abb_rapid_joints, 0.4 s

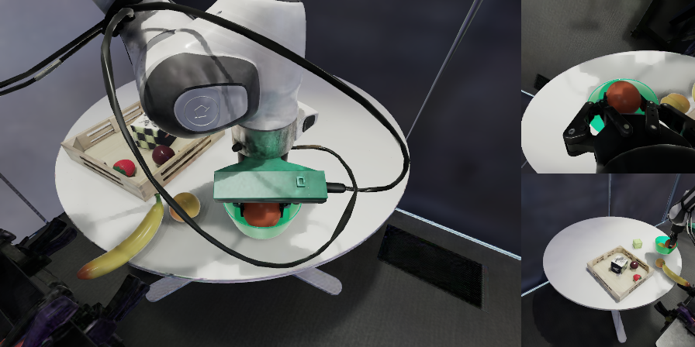R joints -23 32 -6 -122 8 155 -64, 496 -274 69, 0 0 -100, -51 86 -1, 67. Camera 243 -423 463, 61 37 -71, 53 -85 1
MoveAbsJ [-22.6,31.9,-5.6,-122.3,8.0,154.7,-64.0], vmax, fine, tool0;
g_MoveTo 66.8;

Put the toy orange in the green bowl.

MoveAbsJ [-22.6,31.6,-5.6,-122.4,7.9,154.3,-64.0], vmax, fine, tool0;
g_MoveTo 32.3;
